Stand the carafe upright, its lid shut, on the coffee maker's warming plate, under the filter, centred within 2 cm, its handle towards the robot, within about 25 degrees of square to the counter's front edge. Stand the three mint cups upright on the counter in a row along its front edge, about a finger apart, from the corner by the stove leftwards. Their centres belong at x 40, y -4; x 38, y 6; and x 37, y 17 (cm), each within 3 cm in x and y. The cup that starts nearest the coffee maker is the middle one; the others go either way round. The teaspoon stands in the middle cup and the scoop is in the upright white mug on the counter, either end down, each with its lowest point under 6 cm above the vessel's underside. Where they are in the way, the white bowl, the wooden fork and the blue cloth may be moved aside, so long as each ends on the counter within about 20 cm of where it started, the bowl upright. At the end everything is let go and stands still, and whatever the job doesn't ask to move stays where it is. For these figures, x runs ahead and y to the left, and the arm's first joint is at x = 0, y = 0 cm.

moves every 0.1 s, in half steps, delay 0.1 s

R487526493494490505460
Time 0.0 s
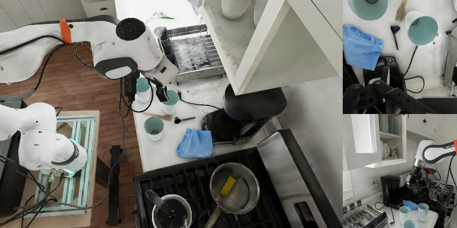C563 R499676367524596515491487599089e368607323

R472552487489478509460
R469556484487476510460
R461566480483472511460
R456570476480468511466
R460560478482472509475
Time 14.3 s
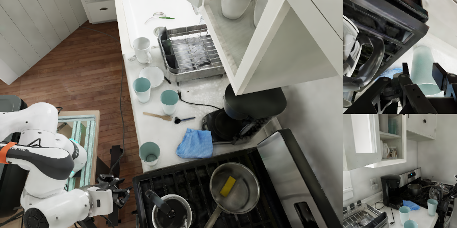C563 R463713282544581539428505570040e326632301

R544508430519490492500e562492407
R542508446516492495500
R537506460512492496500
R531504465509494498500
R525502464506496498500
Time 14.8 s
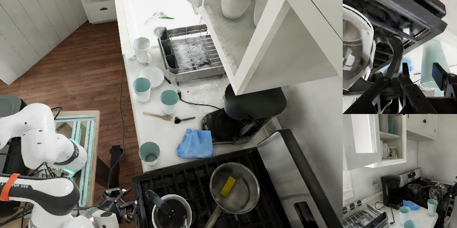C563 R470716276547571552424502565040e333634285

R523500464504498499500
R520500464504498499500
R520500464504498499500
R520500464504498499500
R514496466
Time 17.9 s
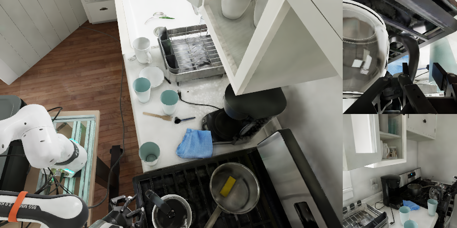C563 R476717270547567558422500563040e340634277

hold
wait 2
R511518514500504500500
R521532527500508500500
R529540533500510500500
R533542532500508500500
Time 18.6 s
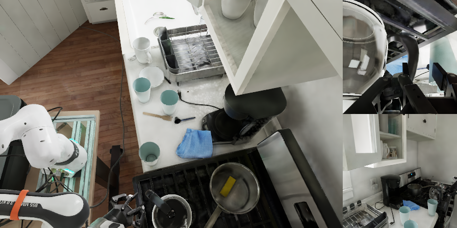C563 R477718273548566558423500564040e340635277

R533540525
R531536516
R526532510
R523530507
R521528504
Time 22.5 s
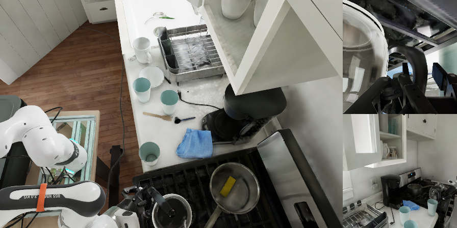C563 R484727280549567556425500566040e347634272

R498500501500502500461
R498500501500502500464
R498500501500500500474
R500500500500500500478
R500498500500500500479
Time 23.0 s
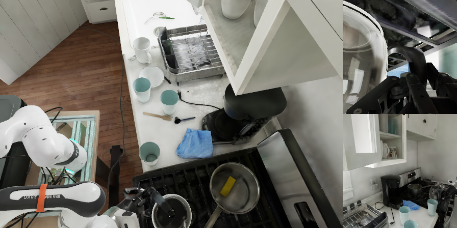C563 R483727280549567556425499566022e347634272

R500498500500500500479
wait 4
R501474502
R501450502
R502430506499498498490
R505420506499496498490
R511398524499488498490
R516380543502480499490
R524374573502470499490
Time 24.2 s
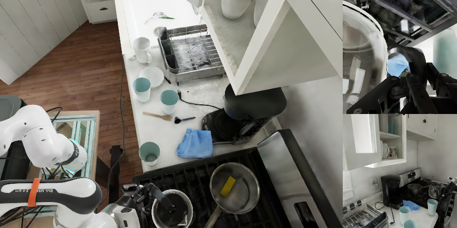C563 R483717283546567558421500562022e345632275

R532376595502462499490
R534406601502464499490
R538432603502466499490
R537454598503470500490
R530468573501478502490
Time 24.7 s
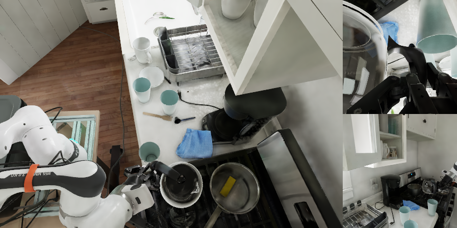C563 R488699302531567568409501541022e350632273

R529476572501480502490
R530482573501478502490
R533486584500476503490
R530490570498480501490
R534500572498478501490
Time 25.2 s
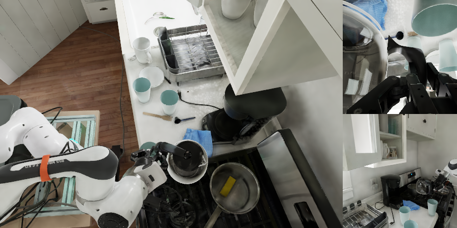C563 R490697315522566572404500529022e358631269

R534510572498478501490
R539514579498474501490
R535512564497478500490
R537524563497476500490
R539534561496476498490
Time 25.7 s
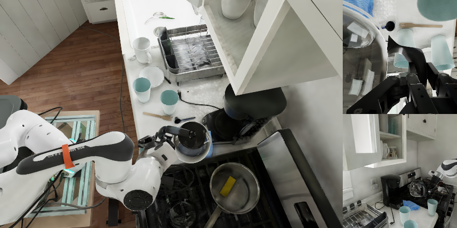C563 R493699330510566575401499514022e370630267

R538544564498474497490
R535538554498478497490
R536538545498482497490
R535534534498486497490
R534534527496488495490
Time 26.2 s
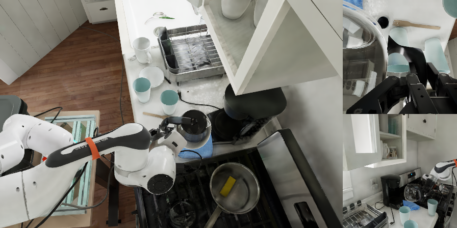C563 R495707341498566575400498499022e384630266

R533530522496490495490
R532524518496492495490
R532520515496494495490
R532518511495494494490
R530516509495496494490
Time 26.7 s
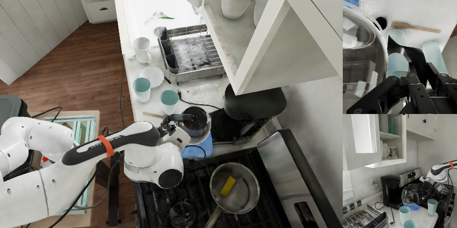C563 R497712345492565576400497492022e391631266

R529516510495496494490
R527516509495496494490e532502505
R528514506495496494490
R528510503495498494490
R527506499494500492490
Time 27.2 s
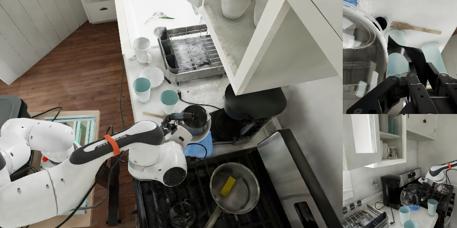C563 R497715348490564576401497489022e395631266

R526504497494500492490
R525502496494500492490
R525502496494500492490
R522502498495500494490
R514504499
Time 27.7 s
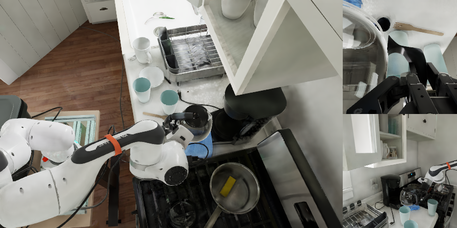C563 R499715347491565575401499489022e396632266

R507504499
R502504499
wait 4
R507502502
R517506505500496503490
R541514513500492503490
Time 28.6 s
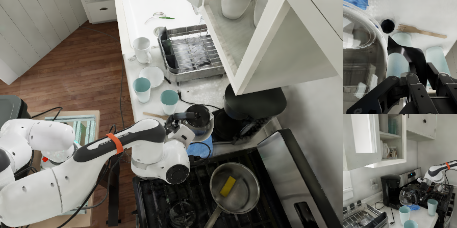C563 R501715347491567574401500489022e399632266

R561520523501488504490
R580518526501490504490
R586510528501492504490
R573502521502494506490
R575494517504494505490
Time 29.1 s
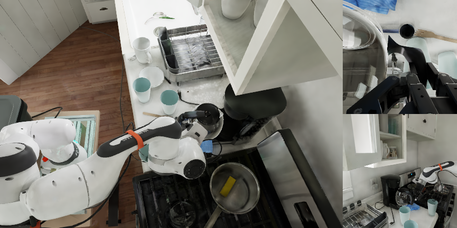C563 R513720351490568573401500486022e412634269

R580492513505496506490
R570492511506498508490
R572494514507498509490
R568494515507498509490
R556494512507498509490
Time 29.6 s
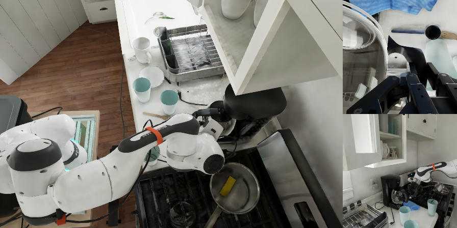C563 R528720354489569572401501484022e424639273

R552494510506498508490e553556499
R545494508505500509490
R541494506505500509490
R527492504505500509490
R522494505506498508490
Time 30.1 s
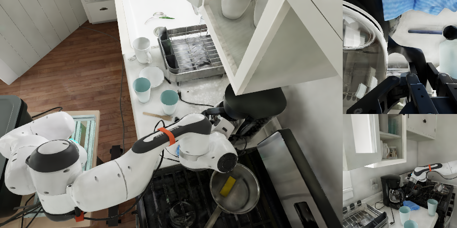C563 R537721355489568572401501484022e432645275

R519494505505498509490
R515494503503500508490
R511498504503500508490
R505502503503500508490
R501508502503500508490
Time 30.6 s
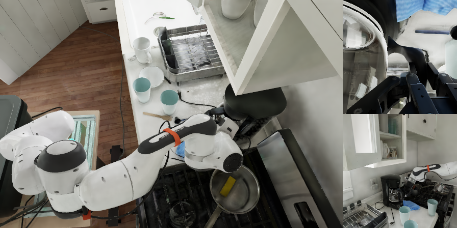C563 R541721356489568573401501484022e435648276

R500510500503498508490
R498506501502498506490
R498500501502498506490
hold
hold
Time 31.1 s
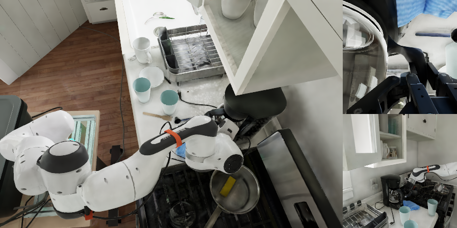C563 R541723356488568573401500484022e436649276

R497498502
R497498502504500505490
R497498502
R497498502
R498498504
R495498504
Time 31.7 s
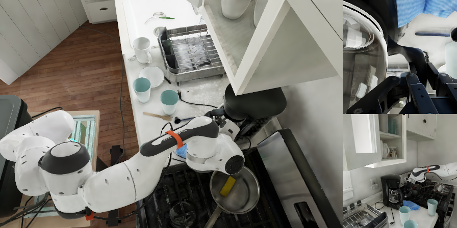C563 R541723356487567573401499484022e437650276

R495500504
R495500504
R495500504
R497500502
R497500502
R497500502500498500517
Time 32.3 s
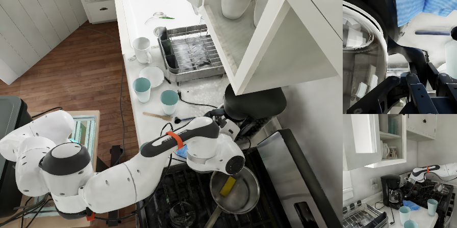C563 R541723356487566574401498484022e437651276

R497500502500498500517
R497500502500500500517
R498504497498500501510
R499506493
R498508491
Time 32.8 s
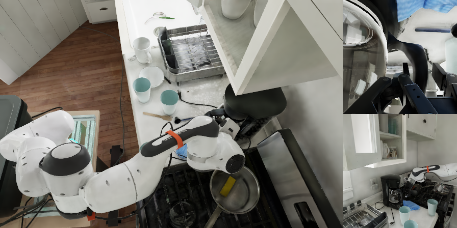C563 R541722357486566574401498483039e437651276

R499506493
R499506493
R499504493
R501502494
hold
hold
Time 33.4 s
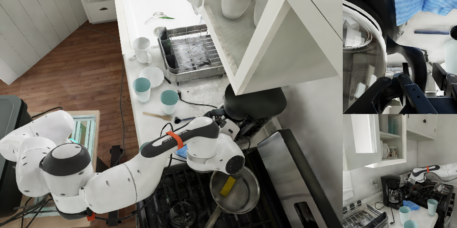C563 R541723356486566574401498483039e437651276

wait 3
R507468464
R514436430
R515400419489504496500
R513374423480506491500
R485386468467510488500
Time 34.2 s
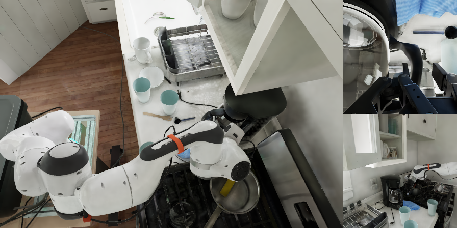C563 R543715348487567573401498484039e435648276

R456410509458512485500e416378539
R450452524463510489500e428400534
R436488538461512490500
R428512542461514490500
R429520539466514489500
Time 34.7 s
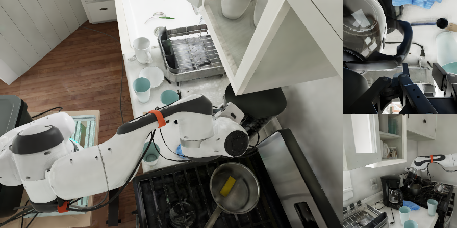C563 R538698349495581558401501489039e425633282

R423522541463516489500
R420524541460516488500
R423526538460518488500
R421530539457518488500
R422534537457520488500
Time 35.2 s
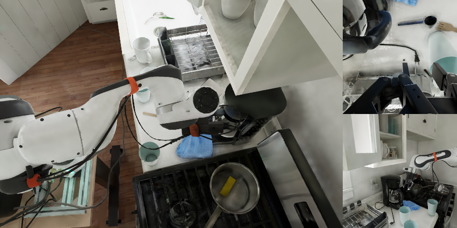C563 R523696361503592539400505496039e410618293

R429534533460518488500
R431538535461518490500
R431536539467518491500
R429532546470516491500
R449526533481512492500
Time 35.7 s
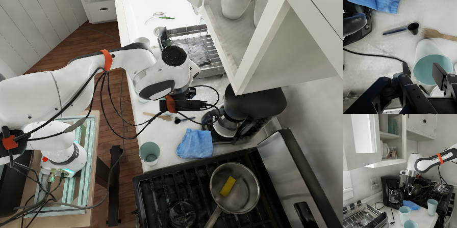C563 R511699369509598515400508503039e400610304

R448532534487510493500
R444538532488510494500
R436542538488510494500
R443538535491506495500
R451540531495504497500
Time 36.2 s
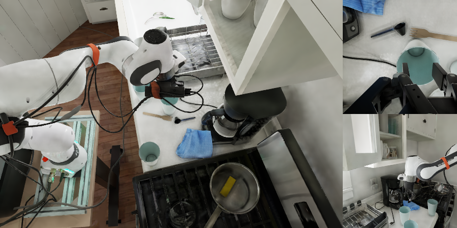C563 R500703377512599502401512508039e397609308

R460540524
R467540519
R472538517502502496500
R475534517
R480530516
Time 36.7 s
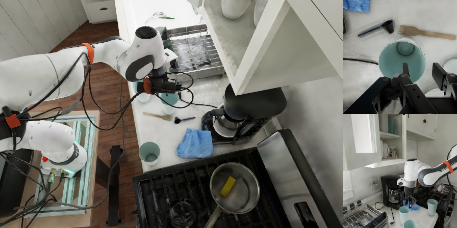C563 R494708381512599498401512509039e397609310

R481526515
R483524514
R483524514
R483524514503500498500
R486522511e492498506
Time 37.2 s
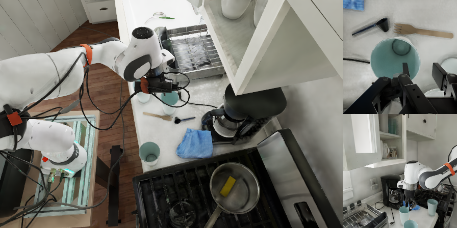C563 R491711383512599497401512509039e396608310

R490518510
R493516508
R495514507505500496500
R497514505508502497500
R497512505508502497500
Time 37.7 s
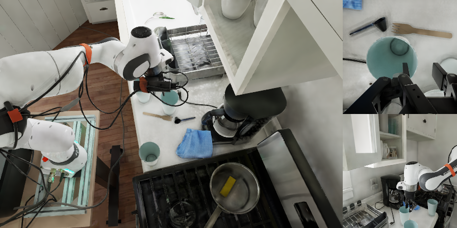C563 R490712384513599496401513509039e396608312

R494512502
R494508502
R494502502
R495498504
R497496502
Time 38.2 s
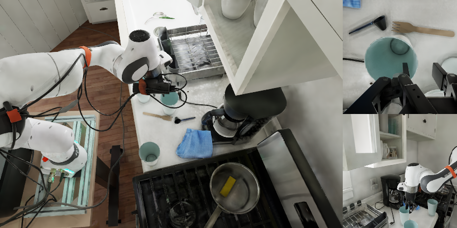C563 R490714384514599498402514510039e395608311

R497496502
R497496500
R497496500
R497498500
hold
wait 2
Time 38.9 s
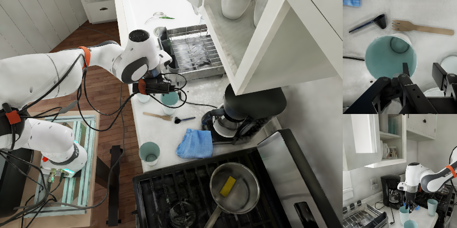C563 R490713384514599499402514510039e395608311

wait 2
R503516500498500501493
R504530502498500501493
R507540502498500501495
R511534504
R515534506
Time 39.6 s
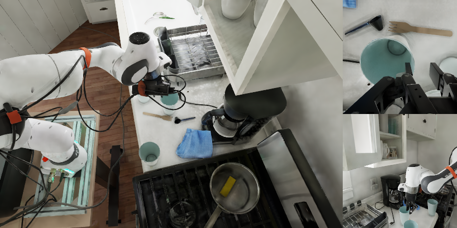C563 R489716384513599499401513511032e395608311

R516530508
R516530508
R516530508
R515528509
R513528507
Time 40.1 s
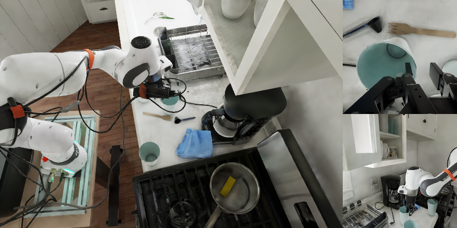C563 R490720383513599499402513512032e396608314

R513524507499494498500
R512518508499494498500
R512512508
R512508508
R512508508
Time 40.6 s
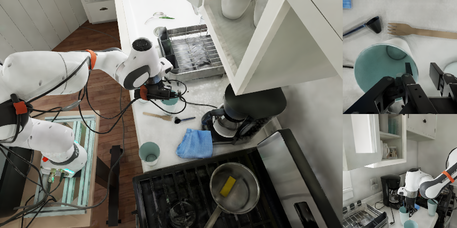C563 R490723383513599499401513511032e397608317

R511508507
R509506505
R508504504
R507500502
R507496502
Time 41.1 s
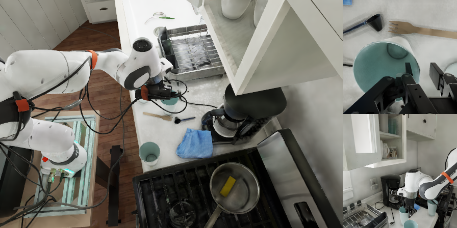C563 R491724384513599499401513509032e398608318

R506494501
R503496500
hold
hold
hold
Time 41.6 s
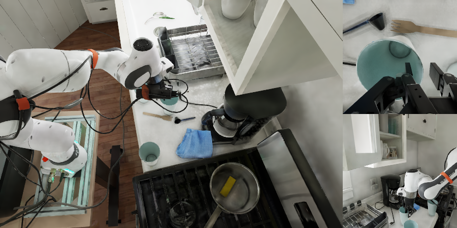C563 R492724385514599499401514509032e398608319

R499500498500500500468
R499500498500500500468
R499500498500500500471
R499500498500500500481
R499500498500500500490
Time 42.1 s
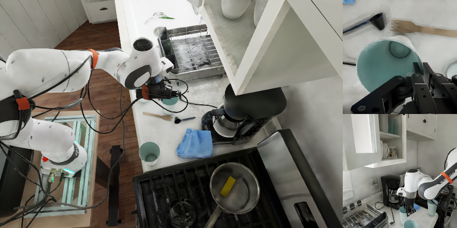C563 R492724385514599499401514509006e398608319

hold
hold
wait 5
R485470478500508500498
R473440460500516500498
R456436435500526500498
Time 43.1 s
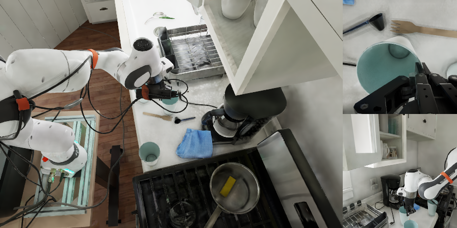C563 R491723384514599498401514510002e397608317

R445440421502532499498
R438456416503534498498
R433474413503534498498
R429484414503536498498
R431490417502534496498
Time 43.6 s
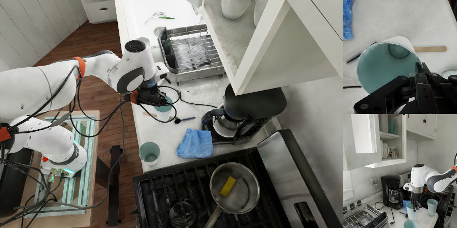C563 R484716371512599495405512528002e390610302

R432490414502534496498
R433490413501536494498
R436490416501534494498e406536427
R451490439501524494498
R461500447498520494498
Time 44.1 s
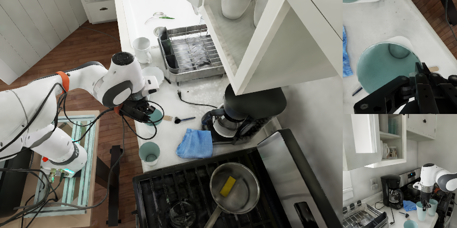C563 R473716356510599494413511548002e379614289

R467510455498518494498
R470518455496518495498
R475518459496516495498
R482510468496512495498
R490510477497508492498
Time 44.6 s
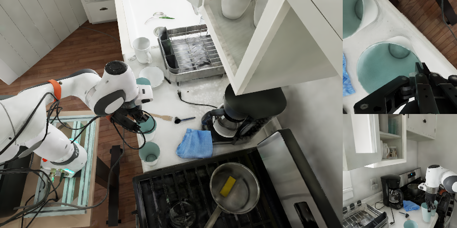C563 R468719351508599494417510555002e373616285

R494510487497506492498
R498514488497504492498
R501516492497504492498
R505518493499504493498
R508520494499504493498
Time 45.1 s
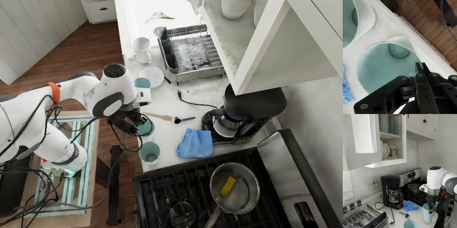C563 R466722349508599493418511556002e371617284

R508516494499504493498
R509512493499502493498
R509508493499502493498
R512506493499502493498
R511504491498504494498
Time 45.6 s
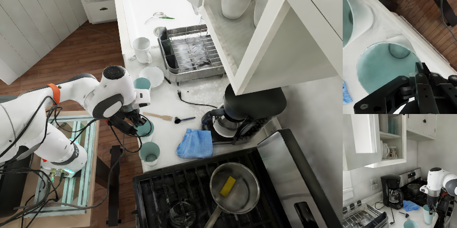C563 R466723349508599493418511557002e371617285

R511504491498504494498
R508504494498502494498
R505504496
hold
hold
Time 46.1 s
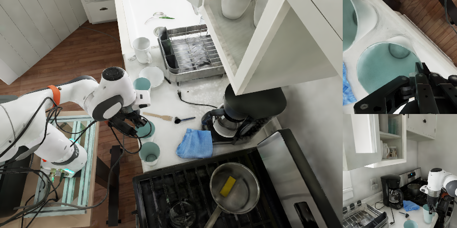C563 R467724348511599493419513557002e371616285

hold
R498498501500500500530
R500498500500500500530
R500498500500500500527
R500500500500500500518
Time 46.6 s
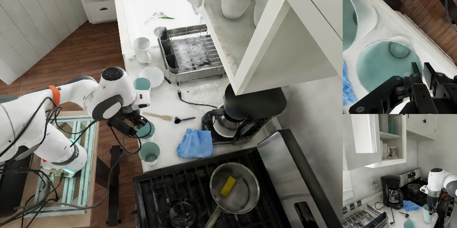C563 R467724348511599492419514557019e371616285

R500500500500500500509
hold
hold
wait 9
R506460511501504502515
R511422520503508500515
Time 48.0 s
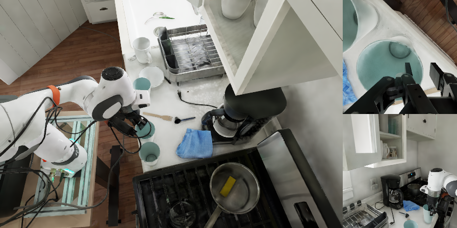C563 R467724348512599492419514557034e371616285

R535418534504516502512
R552428543508524504500
R563450547508528507500
R573480550507530509500
R581502553507532509500
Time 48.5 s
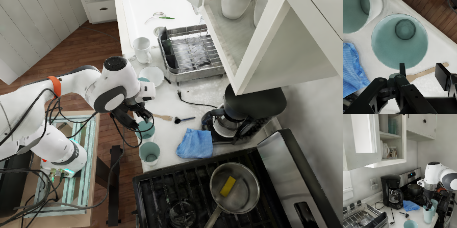C563 R475713353514599496427513567048e373615288

R588516556507532509500
R591532550508534507500
R593542546507534505500
R589546542507534502500
R587554536507534502500
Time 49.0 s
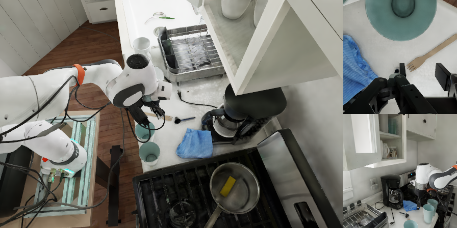C563 R489717361511599500441507581048e386609303

R582560532508534501500
R578560527507532499500
R561544523503524500500
R553538522503520500500
R547530521503516500500
